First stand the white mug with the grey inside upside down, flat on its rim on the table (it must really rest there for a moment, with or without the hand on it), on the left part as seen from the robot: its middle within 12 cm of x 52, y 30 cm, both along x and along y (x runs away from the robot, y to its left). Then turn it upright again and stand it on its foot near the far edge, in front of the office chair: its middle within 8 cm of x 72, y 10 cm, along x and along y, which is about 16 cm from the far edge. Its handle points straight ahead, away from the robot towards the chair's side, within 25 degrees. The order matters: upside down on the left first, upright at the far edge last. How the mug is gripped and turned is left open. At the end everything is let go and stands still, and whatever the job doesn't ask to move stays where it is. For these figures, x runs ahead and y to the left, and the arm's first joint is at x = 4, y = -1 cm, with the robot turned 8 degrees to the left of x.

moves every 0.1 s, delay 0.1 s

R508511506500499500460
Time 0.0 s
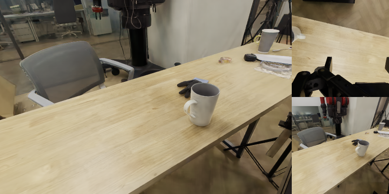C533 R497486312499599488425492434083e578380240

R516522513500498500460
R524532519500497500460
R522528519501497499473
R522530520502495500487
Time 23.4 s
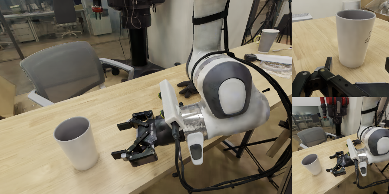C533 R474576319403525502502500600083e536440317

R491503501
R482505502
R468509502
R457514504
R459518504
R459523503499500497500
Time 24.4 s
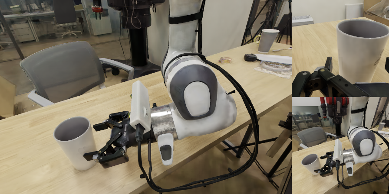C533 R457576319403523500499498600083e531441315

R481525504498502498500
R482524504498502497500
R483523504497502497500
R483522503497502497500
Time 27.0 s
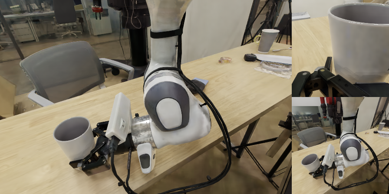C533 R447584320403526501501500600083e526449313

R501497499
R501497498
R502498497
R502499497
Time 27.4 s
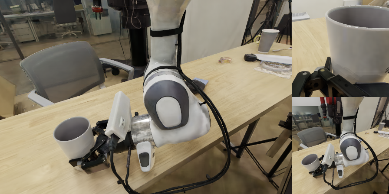C533 R447584321403525501501499600083e526448313

R502499497
R501499498
hold
hold
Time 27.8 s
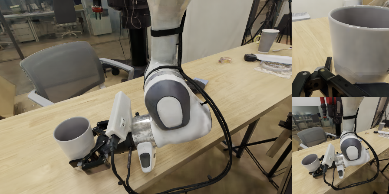C533 R447584320403526501501500600083e526448313

hold
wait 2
R500500500500500500460
R500500500500500500460
R500501500500500500460
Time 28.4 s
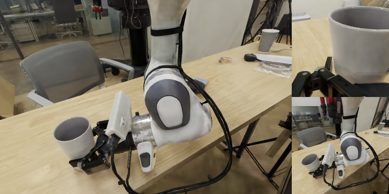C533 R447583320403526501501500600076e526448313

R500500500500500501460
R500500500500500501460
R500500500500500501460
hold
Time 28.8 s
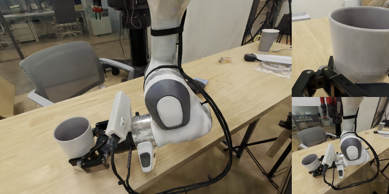C533 R447583320403526501501500600076e526447313

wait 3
R497489500500496501490
R493478500501492502490
R486464499502485502490
R479451499502479503490
R469441498502475502490
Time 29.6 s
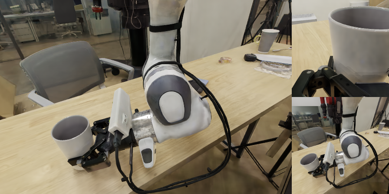C533 R446578318403523490490499599076e527444313

R462437496502474501490
R459448492503473501490
R459460488504473501490
R469479490525476510490
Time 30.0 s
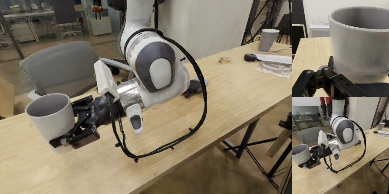C533 R438561317408520465464495593076e526436310

R479493494542480519490
R489500497539486519490
R494502498546486523490
R494501500551485526490
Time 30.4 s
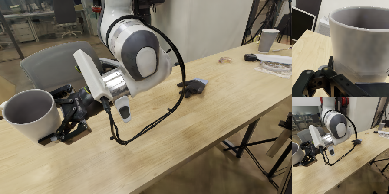C533 R434559316411522459454455576076e524434308

R493500499542487522490
R492499498546486525490
R491498497550485527490
R491498497541487523490
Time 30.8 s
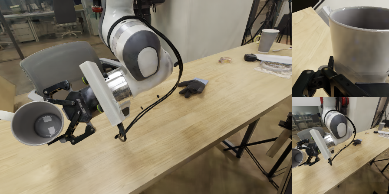C533 R435560316412522459461415537076e524434308

R491498497546486525490
R491497498551485528490
R491497498542488523490
R491497498546487526490
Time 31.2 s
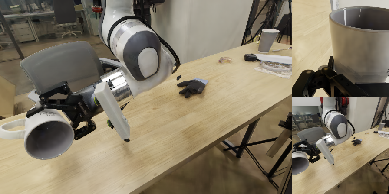C533 R435560316412523458481403487076e523434307

R490497498550486528490
R490497498541488523490
R490498499546487526490
R490497499551486528490
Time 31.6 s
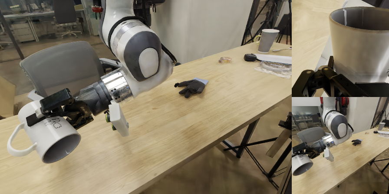C533 R435560316412523458506417444076e523434307

R489497499541488524490
R489497500546487526490
R489497500553486530490
R482498497543482527490
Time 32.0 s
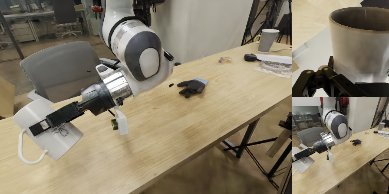C533 R435560315412523457531459414076e522435307

R476499494528479522490
R472503492516475516490
R471508493511474513490
R475514495509474512490
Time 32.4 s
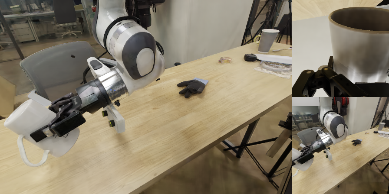C533 R432559314419520445553487416076e520440307

R480518495508474512490
R486525498506481510490
R490531500503487507490
R493531500502492505490
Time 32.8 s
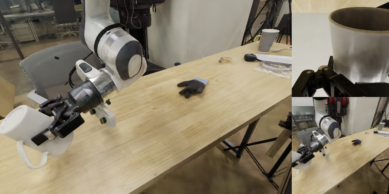C533 R429564314428518433568497427076e518451308

R495528499501494504490
R494522499500496503490
R494516500500496503490
R493511501500496503490
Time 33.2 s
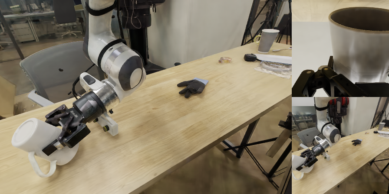C533 R430573314429519432569498428076e518460308

R493509501500496503490
R495506502500496503490
R496505502499496503490
R498505502499497503490
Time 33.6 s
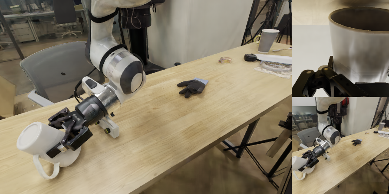C533 R430575315430518431570499428076e518463309

R499507503500497502490
R499509503500497502490
R499509502500497501490
R498509501501497501490
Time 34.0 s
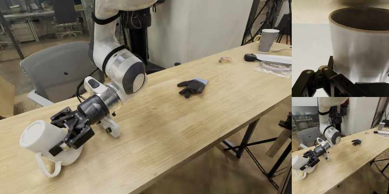C533 R431575316429516431570499428076e519465310

R497510500501497500490
R496510499501497500490
R496510498501497500490
R496510498501497500490
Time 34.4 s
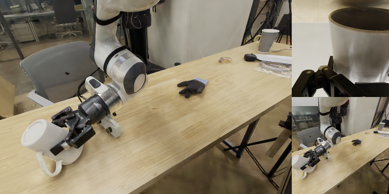C533 R432575317429516431570499429076e520466310

R496510498
R496510498
R495510498
R495510498
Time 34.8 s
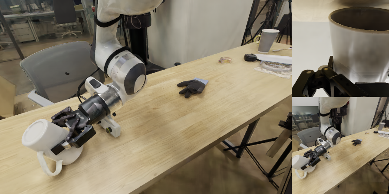C533 R432575317431514429571500430076e520467310

R495510498
R496510498
R496510498
R496510498
R499510500
R502511502
R504511504
R505511506
R507511508503500498490
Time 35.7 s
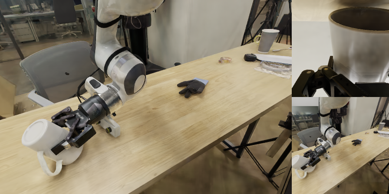C533 R432575317431514429572500430076e520468310

R509511509503500497490
R510512511504500497490
R511512512504500496490
R511513512505500496490
